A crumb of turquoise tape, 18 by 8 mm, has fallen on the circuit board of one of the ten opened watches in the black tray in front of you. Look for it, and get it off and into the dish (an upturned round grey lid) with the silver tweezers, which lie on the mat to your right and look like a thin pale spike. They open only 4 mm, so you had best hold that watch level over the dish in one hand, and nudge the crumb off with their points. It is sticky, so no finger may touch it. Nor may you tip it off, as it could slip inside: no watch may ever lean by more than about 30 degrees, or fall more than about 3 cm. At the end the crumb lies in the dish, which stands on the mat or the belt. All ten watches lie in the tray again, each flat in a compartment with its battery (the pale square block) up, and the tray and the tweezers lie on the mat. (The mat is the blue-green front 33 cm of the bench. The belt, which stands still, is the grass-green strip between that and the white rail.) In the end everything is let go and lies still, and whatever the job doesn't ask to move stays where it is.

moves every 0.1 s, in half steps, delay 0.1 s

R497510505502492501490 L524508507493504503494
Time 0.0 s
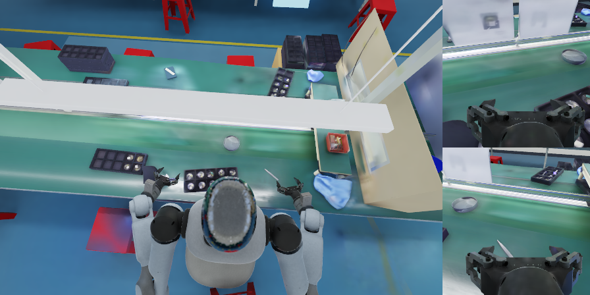C565 R599780325487558580598499517103e585731178 L434779337528559576594501466104e437745194

R495520509503482502491 L549516516489508507494
R495528511505478503479 L569516521488512509487e335430526
R498530511505478503483 L573518519485512510490e238354558
R497532510502478504489e554500523 L576534502478516510494e241346607
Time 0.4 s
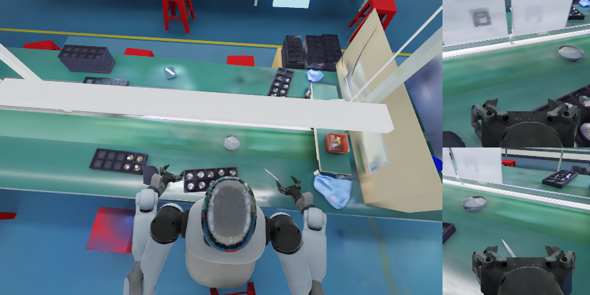C565 R597784327474555579595500532082e593732181 L444781343528565571592503461091e415736203

R497530512502478504482e553500528 L582538496475516510489e289374655
R495530511505478503484 L579534494478516513490e352412674
R497530512505478503489 L574526498483516513493
R498532511502478504482 L572524497484514511489
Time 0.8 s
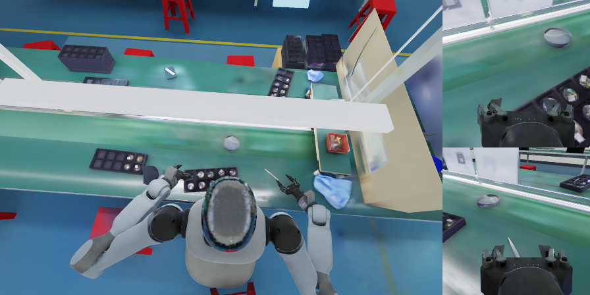C565 R595789329459552575588501547065e603733187 L459788342528578556588502452080e380716232

R497530512505478503484 L570522496483514508490e459474672
R497530512505478503489 L568520497485514510493e480486664
R497532512503478502482 L559518499486512512483
R499528513503480502485 L562518491484512511484e514502647
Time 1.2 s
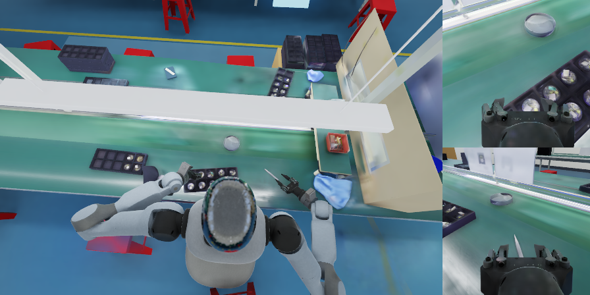C565 R594794331447548570580501560048e610735194 L471792340529584546584501446069e373713260

R499524509502484504489 L556518492486514512489e520496643
R500520507502488504500 L549518492488512512500e524496629
R500512504502494501500 L529510499494508510500e519488589
R500508504502494501490 L520504503496506507500e515496556
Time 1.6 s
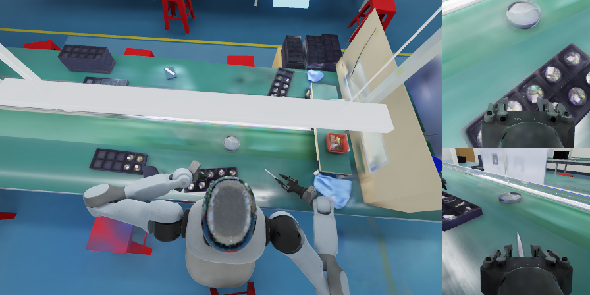C565 R593798333439546565573501568035e615737201 L481795338527589536580500441056e376715280

R497508505502492501490 L518506497495504504500
R499510506502492501493 L519508495496504502500
R498508503502494501500 L515506495496504502500
R501506503500496500500 L512506496e511492532
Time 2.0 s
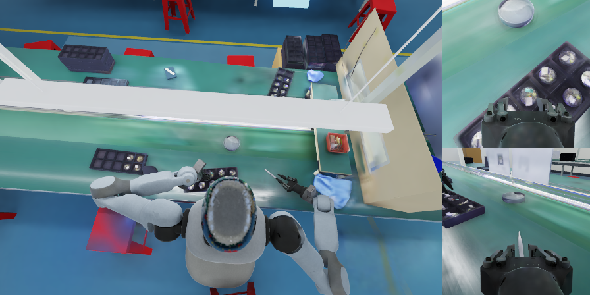C565 R593800333435545562569500572025e617738204 L485797337525591532578500438056e379715290

R501504503500496500500 L509504496496502502500
R498502503502496501500 L508504495
R498504503502496501500 L507504500499502502500
R498504503 L509506496496502502500e511484532
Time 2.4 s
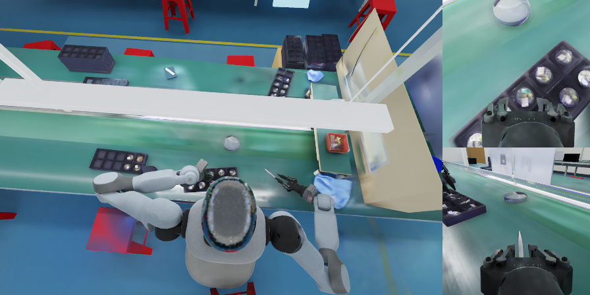C565 R592801334434544560567501574025e618739206 L487797336525592530578500437056e381714295

R501502503501496498500 L507504497e510476534
L501500505
hold
hold
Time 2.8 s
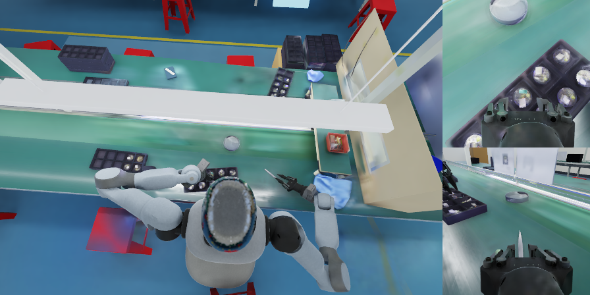C565 R593801334433544560566500575025e619739207 L488798336524593529577500436056e382712298

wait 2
R496504502 L502504501500500500491
R495506504 L503506502500500500491
R494508506 L504508505500500500493
R494508506 L504510505e507482523
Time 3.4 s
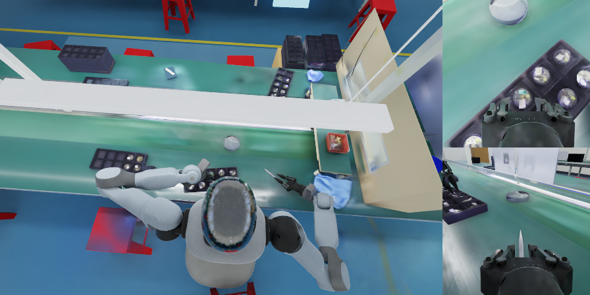C565 R592802335433544559566500575025e619740208 L489799337524593529577500436047e383712300

R494508506 L504510505e508476529
R494506506 L503508507
R494506506 L504508505
R495506504 L504506505
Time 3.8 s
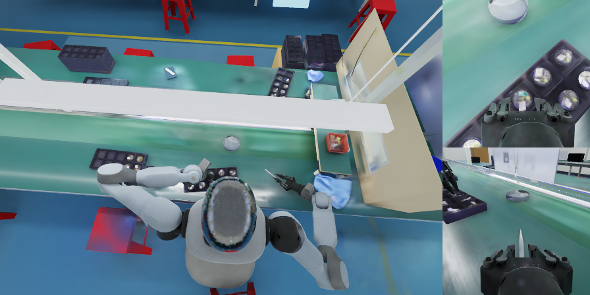C565 R590803335433544559566500575025e619741209 L490800337524593529577500436047e384709303

R497506505 L502508504e507482519
R497508505 L502510501e508476521
R497510505 L498510503
R495510504 L501510503
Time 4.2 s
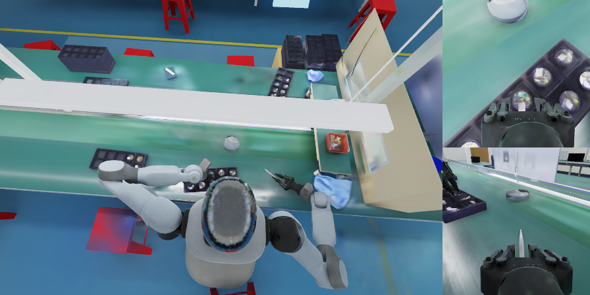C565 R590805336433544559566500575025e618741209 L490802338524593529577500437047e385707306

R497508505 L502510501
R496508507 L501512498e507486516
R497508505 L500510500e507480519
R499508502 L500506504
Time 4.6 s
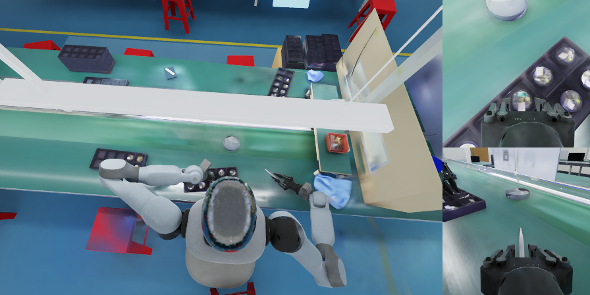C565 R589807337433544559566500575025e618743210 L490804338524593529577500437047e386706307

R500508500 L501506503
R499508502 L500508500
R499508502 L500510500e508488514
R502508501 L501510498e508486517
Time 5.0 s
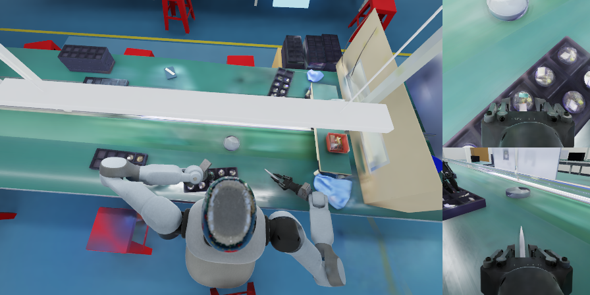C565 R588808337433544559566500575025e618743211 L490806338524593529577500437047e387705309

R502510501 L501508503
R500512500 L501510503
R500500500 L500500500
R500500500500500500500
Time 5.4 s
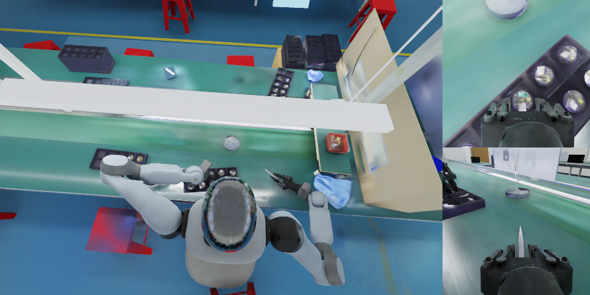C565 R588808338433544560566499575025e618744211 L491806338524593529577500436047e388704310

hold
L498498499
L497496498
hold
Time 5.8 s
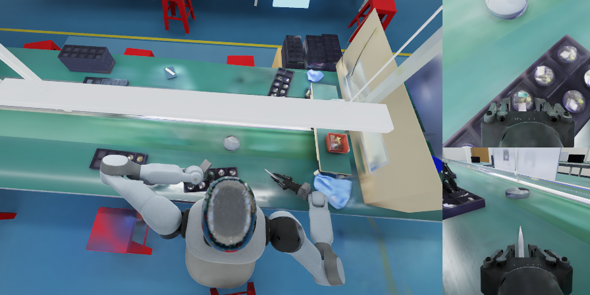C565 R588808338433544560566499575025e618744211 L490806338524593529577500437047e388704310

hold
R499504497
R501506494497502501500
R501508494
R500512496
R502514497
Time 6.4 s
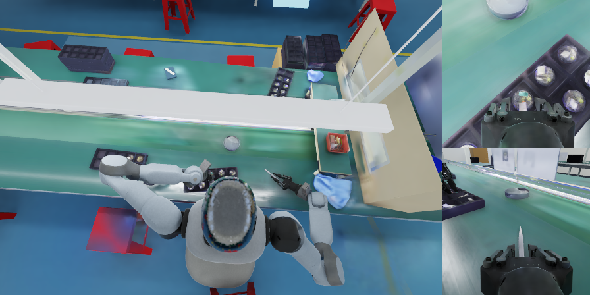C565 R588808338433543560566499575025e617744211 L490806338524593529577500437047e388703310

R500500500500500500500
R500500500
hold
hold
R500502500500500500475 L500502500500500500494
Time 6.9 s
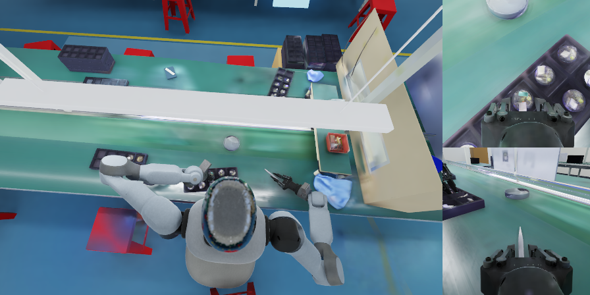C565 R588808338433543560566499575025e617744211 L490806338524593529577500436047e388703310

R500502500500500500475 L500504500500500500494
R500502500500500500485 L500504500500500500483
R500500500500500500491 L499502502500500500486e505494508
R500500500500500500491 L499502502500500500487e503494507
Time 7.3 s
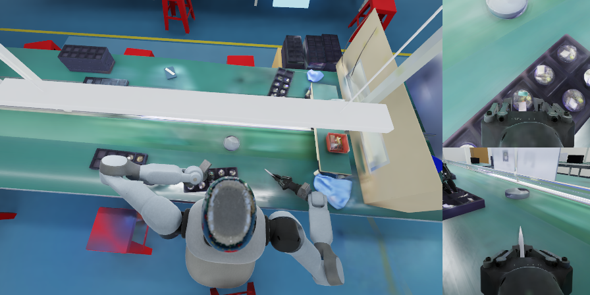C565 R588808338432543560566499575009e617744211 L490806338524593529577500436041e388703310

R500500500500500500491 L500502500500500500488
L500502500500500500488
R500478500 L500484500
R500456500 L498466499
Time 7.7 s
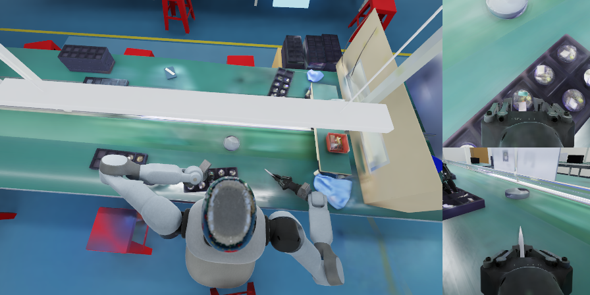C565 R588808338433543560566500575009e618744211 L490806337524593529577500436041e388702310

R489440514500496496491 L501452505
R474440527500492493491 L505448508503502499490
R458452542499488490491 L513466524503508499490
R452466553498486487491 L521484539501514498490e517466529
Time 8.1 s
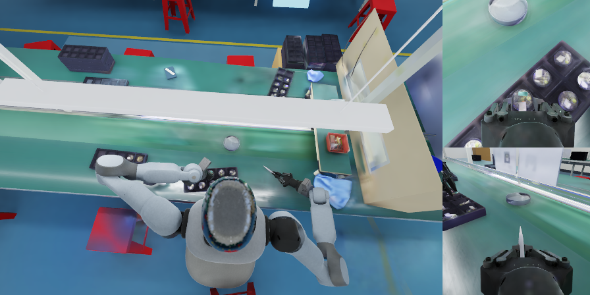C565 R585798342433548556563499577009e622741214 L491798338525593528575500434041e387698310

R449472553496484488491 L521494550502512501490e525462536
R450472552496486488491 L515496556503512502490
R449474553498486487491 L520498552500514500490
R447474552498484487491 L519498558502514501490
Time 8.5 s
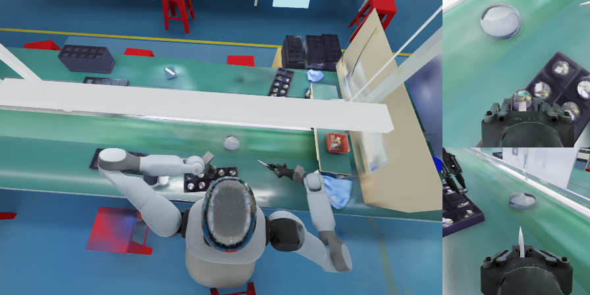C565 R576795351432555549557497582009e627742226 L495797346527593525569499428041e391694315

R449474553496484488491 L522494560503512499490e535460538
R448474555496486488491 L521496557503512499490e539452540
R448476555497486489491 L518496560503514502490
R469482532500490493491 L508500537501508503490
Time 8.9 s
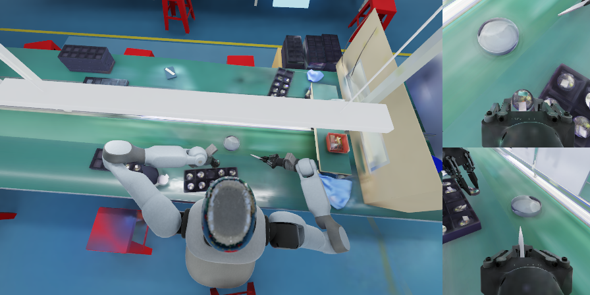C565 R565791363434564538546495589009e630744244 L501797357530593522560499420041e397688322

R470482533500492493491 L509498538502508501490
R461484542495490490491 L520496545500512500490e538458530
R446474554496486488491 L521494557503512499490e549448535
R468482537500490493491 L506496544504506500490
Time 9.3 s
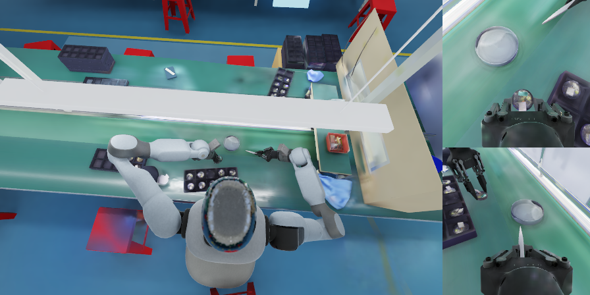C565 R557789371436570531539495592009e628745259 L505796364532593519553499415041e404683327

R468482534499492495491 L507500539502508501490
R459486541495490490491 L517500541500512500490e545464525
R444474553496486491491 L520496556502512501490e555456529
R468482537497490493491 L506496544503508502490
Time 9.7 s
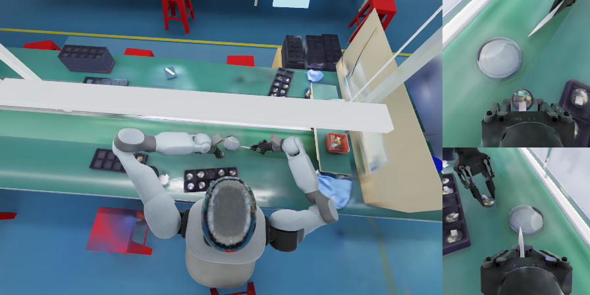C565 R549786379439575525532495595009e625744275 L508797371534593516546498411041e411678332

R468488534496490491491e491472572 L510500546503508502490
R457492540495486485491e482462592 L518504548502514501490e554472523
R450484544495484485491 L520504556502514501490e564466525
R459492536494486487491 L510506560503512502490
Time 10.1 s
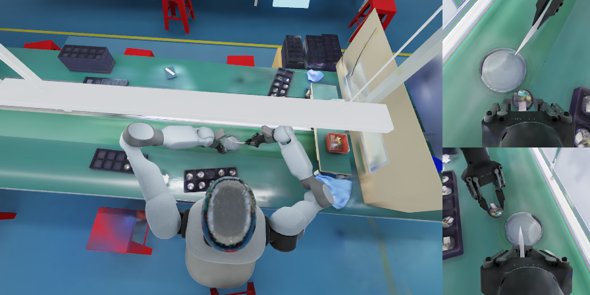C565 R542785385443580518524495597009e621740289 L512798378535593513539498408041e419674336

R467498527494488487491 L509508555503510502490
R472502518495488490491e485458556 L509510543502508501490
R479500515495490492491e493456547 L509508536502508501490e546484514
R494500510499494495491 L502504524e540476508
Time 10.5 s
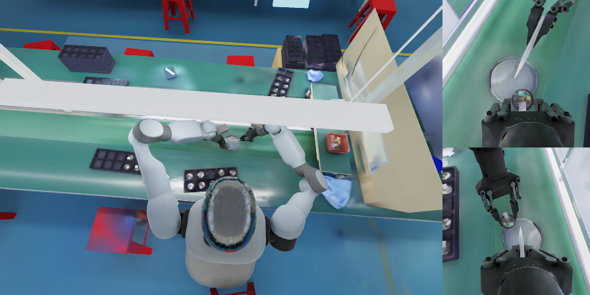C565 R535785390450586509514498599009e616734304 L516800386536593511531499405041e428673339

R490498505499496495491 L500500523502504501490
R489502503498494496491 L501502522
R486498503498494496491e498470522 L502504520502504501490
R493500503e505464519 L501502514e523488505
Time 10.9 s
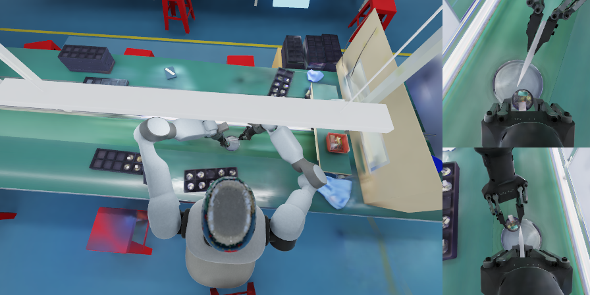C565 R533786391452587506511499599009e614730308 L516801389536593510529499404041e433672341

R497500505500496496491 L501502514e524486503
R496502502 L500500516503504499490
R490500501498496496491 L500500516
R492498502e499472518 L499502513
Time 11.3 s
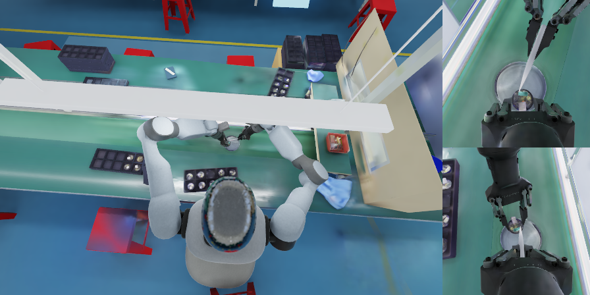C565 R532787391454589504509500600009e614725311 L517802392536593510527500404041e437671342

R495496501e503476511 L500500507
R505498503 L499498506
L498496503
L498496503
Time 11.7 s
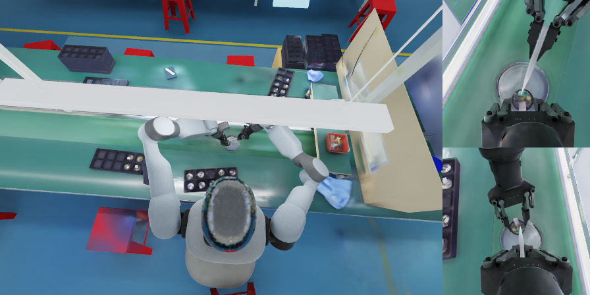C565 R532786392455589504509500600009e614723312 L517802392536593510527500404041e437672342

R498496499 L498496503
L498496503
L499498502
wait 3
R498504496
R496508495
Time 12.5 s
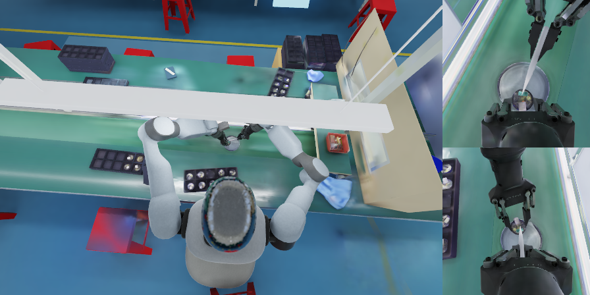C565 R531786392455589504508500600009e614723312 L517802393536593510527500404041e437671342

R498510496
R498510496e505486503
R498512496e507482504
R503510499
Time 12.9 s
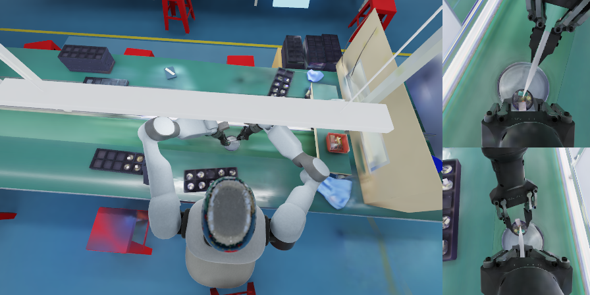C565 R531788391454589504508500600009e615722312 L517802393536593510527500404041e437671342

R500508500
R497508501
R497510501
R498512499e501488505
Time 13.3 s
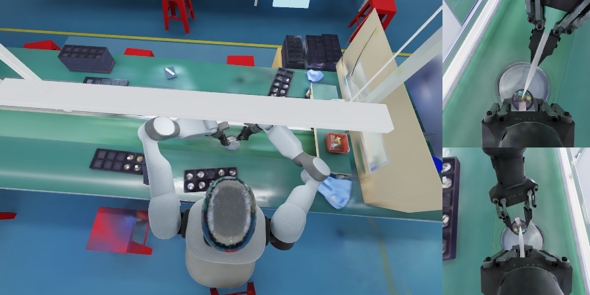C565 R530788391455589504508500600009e615721313 L517802393536593510527500404041e437671342

R498512499e501486505
R503508502
R501508503
R499510502
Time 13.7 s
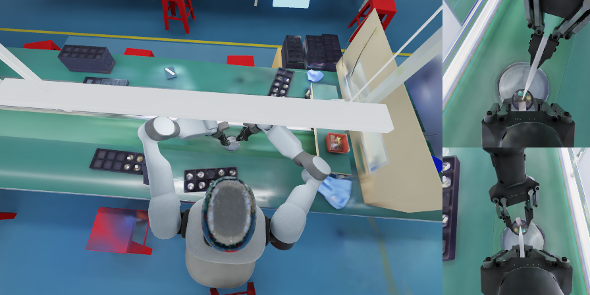C565 R530790391454589504508500600009e615720313 L517802393536593510527500404041e437671342

R499512502
R500500500
R500500500
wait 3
R501506498
R501508498
R504506498
R507506500
R512506500
R516506500
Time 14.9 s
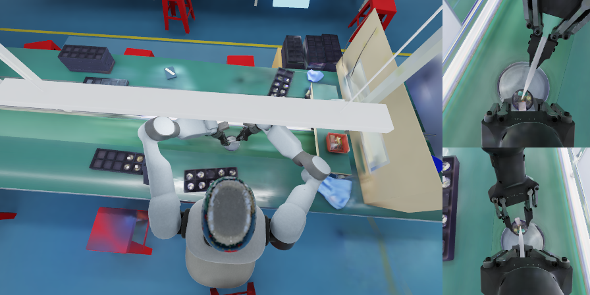C565 R530790391454589504508500600009e615719313 L517802393536593510527500404041e437671342

R520506503e511484497
R521506504e511482497
R523504505
R518504504
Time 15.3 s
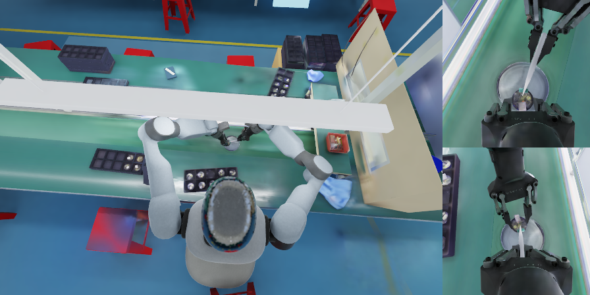C565 R533790391454589504508500600009e616717313 L517802392536593510527500404041e437671342

R512504503
R512504503
R517504503
R512502503
